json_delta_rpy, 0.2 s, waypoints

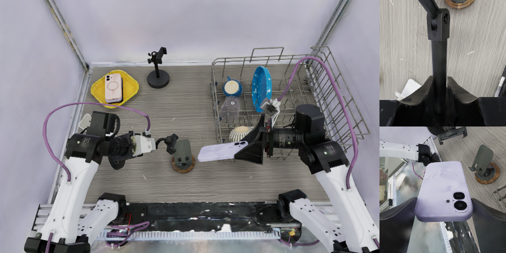R 136 -113 298, 18 96 -23, 77 -28 -57, 76. L 179 232 196, 32 -49 -81, -95 -14 -30, 17. Camera -173 32 968, 50 1 -87, -1 -100 -1

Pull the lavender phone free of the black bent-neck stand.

{"right": {"position": {"x": -3.1, "y": 0.0, "z": 4.3}, "rotation": {"roll": 0.5, "pitch": -0.5, "yaw": 0.7}, "grip": 0.41}, "left": {"position": {"x": 0.0, "y": -2.9, "z": 1.0}, "rotation": {"roll": -0.6, "pitch": -0.1, "yaw": -0.5}, "grip": 0.00}}
